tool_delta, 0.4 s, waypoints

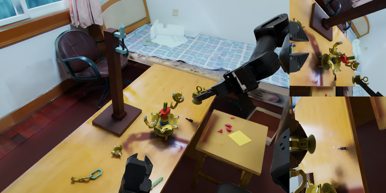R 251 603 778, -48 72 51, -72 1 -69, 24. L -15 597 429, 8 37 92, 97 19 -17, 25. Camera 760, 0 61 79, 100 0 0

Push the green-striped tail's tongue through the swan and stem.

R459578449494498496476 L500500500500500500501
